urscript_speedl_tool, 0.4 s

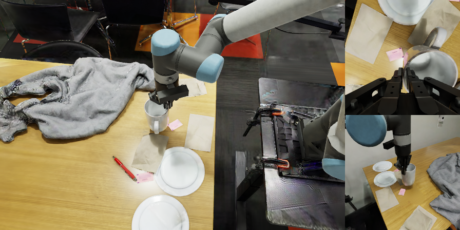R -17 723 494, 1 100 0, -95 1 -30, 7. Camera 878, 0 85 53, 100 0 0

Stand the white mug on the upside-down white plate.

speedl(in_tool([0.199, 0.139, -0.016, 0.00, -0.01, -1.16]), a=5)
rq_move(255)
